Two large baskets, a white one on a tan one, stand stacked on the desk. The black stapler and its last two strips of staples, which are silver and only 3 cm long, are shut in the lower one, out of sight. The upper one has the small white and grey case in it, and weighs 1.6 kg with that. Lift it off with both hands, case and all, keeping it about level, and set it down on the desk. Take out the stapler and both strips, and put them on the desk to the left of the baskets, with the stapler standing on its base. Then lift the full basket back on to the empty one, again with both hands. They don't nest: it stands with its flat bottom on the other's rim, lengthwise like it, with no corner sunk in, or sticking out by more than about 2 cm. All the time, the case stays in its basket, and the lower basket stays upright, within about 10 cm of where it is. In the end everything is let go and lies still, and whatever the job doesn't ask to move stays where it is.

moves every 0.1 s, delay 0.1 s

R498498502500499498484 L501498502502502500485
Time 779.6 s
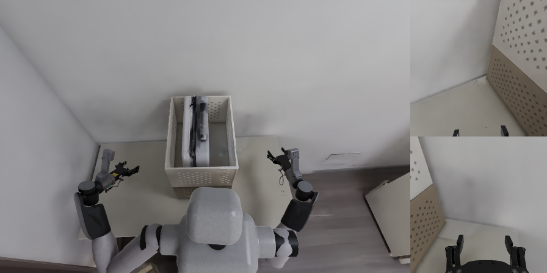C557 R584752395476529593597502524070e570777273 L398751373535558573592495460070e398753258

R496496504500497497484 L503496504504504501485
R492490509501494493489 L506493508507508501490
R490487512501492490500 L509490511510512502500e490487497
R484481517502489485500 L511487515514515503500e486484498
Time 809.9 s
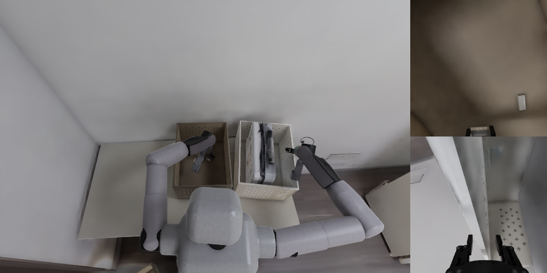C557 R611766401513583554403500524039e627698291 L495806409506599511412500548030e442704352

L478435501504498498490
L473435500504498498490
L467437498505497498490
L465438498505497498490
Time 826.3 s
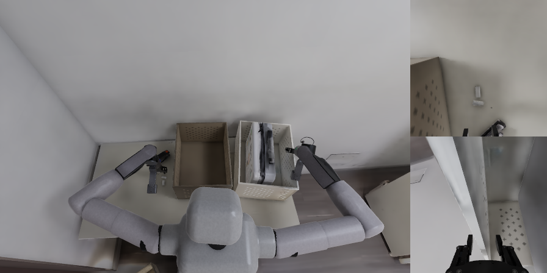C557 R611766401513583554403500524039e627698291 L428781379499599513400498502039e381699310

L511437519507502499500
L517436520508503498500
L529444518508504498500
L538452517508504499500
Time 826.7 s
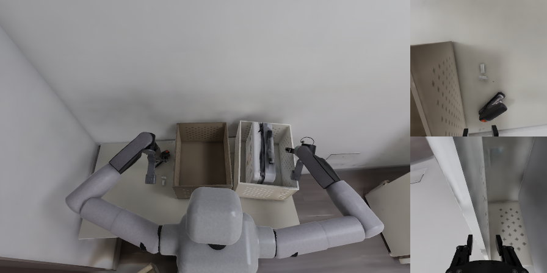C557 R611766401513583554403500524039e627698291 L435758385501598522400500506039e383693312

L550465513507504499500
L558474511507504499500e524471525
L562484508506505500500e529471528
L561489507505505501500
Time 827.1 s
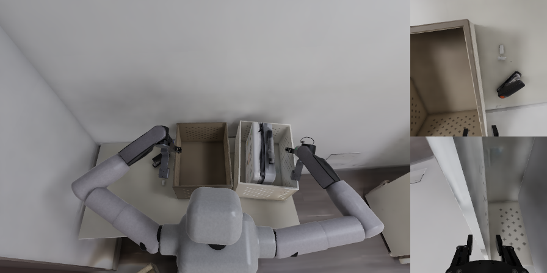C557 R611766401513583554403500524039e627698291 L454748390504595530401501510039e390685320

L564495505505505500500
L565496505505504499500
L564499504505504499500
L564501504506504499500e546482523
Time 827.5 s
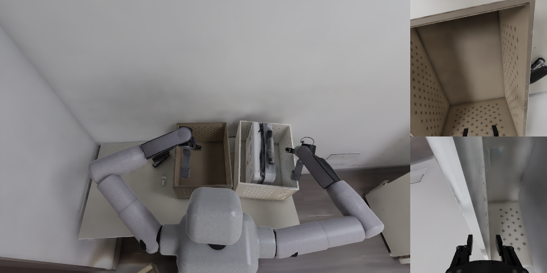C557 R611766401513583554403500524039e627698291 L483746392506593537401501516039e407677333

L564503502506504499500e549482521
L562503503506503500500
L563504503506503500500
L565505501507503499500
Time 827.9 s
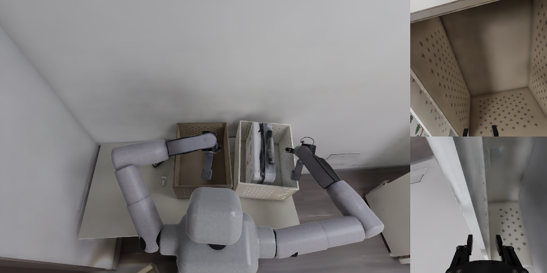C557 R611766401513583554403500524039e627698291 L505747393509590543402500520039e423673340

L563507500507503499500
L560508499506503499500e553498506
L549509499505502499500e546498502
L538510501505501499500
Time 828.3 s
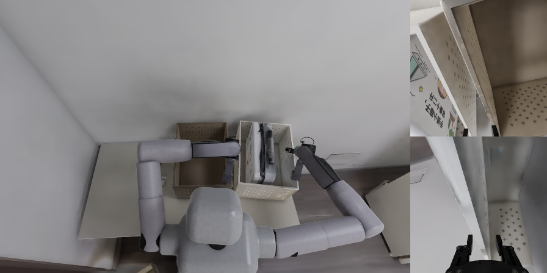C557 R611766401513583554403500524039e627698291 L529750393512585551403500523039e443674345

L524509502503500500500
L515509501502500500500
L507504502
L502501501
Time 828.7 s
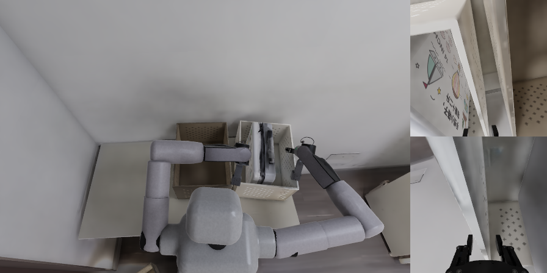C557 R611766401513583554403500524039e627698291 L538753393513583554403499524039e453675346

L500499502
L500499502
L500499502
L500499502
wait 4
L500506500
L500513500
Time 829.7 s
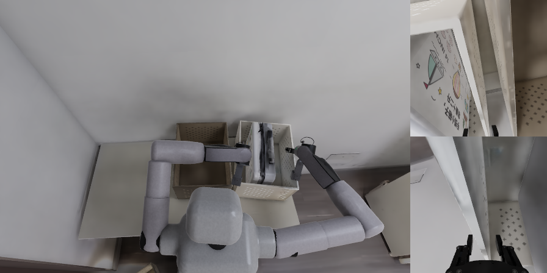C557 R611766401513583554403500524039e627698291 L539754394513583555403500523039e453676346

L499524499
L499531498
L499528497
L500521496
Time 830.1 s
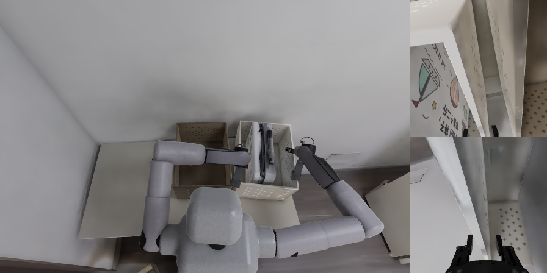C557 R611766401513583554403500524039e627698291 L539763394513583555403500523039e454679347

L500510497
L500504498
hold
hold
